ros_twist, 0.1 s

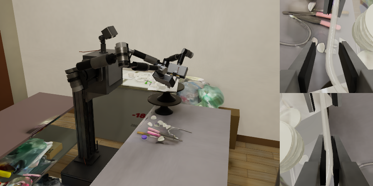R 495 96 331, 15 70 -70, 93 -33 -13, 4. L 508 150 336, -16 -57 -80, -99 8 14, 22. Camera 910 -1675 941, -32 88 -34, 94 34 0

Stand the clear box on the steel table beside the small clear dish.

right_twist: {linear: {x: 0.000, y: 0.000, z: 0.000}, angular: {x: 0.00, y: 0.00, z: 0.00}}
right_gripper: {position: 0.000}
left_twist: {linear: {x: -0.007, y: 0.000, z: 0.003}, angular: {x: -0.01, y: -0.03, z: -0.02}}
left_gripper: {position: 0.022}
